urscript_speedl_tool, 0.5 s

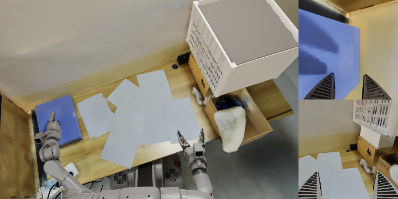R 197 1167 368, -5 38 92, 100 -1 5, 119. L -605 1306 501, -27 57 78, -15 -82 55, 61. Camera 1428, -2 90 43, 100 2 0

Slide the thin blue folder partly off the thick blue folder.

speedl(in_tool([0.000, 0.000, 0.000, 0.00, 0.00, 0.00]), a=5) # right
rq_move(3) # right
speedl(in_tool([0.012, -0.007, 0.018, 0.02, 0.01, -0.04]), a=5) # left
rq_move(122) # left
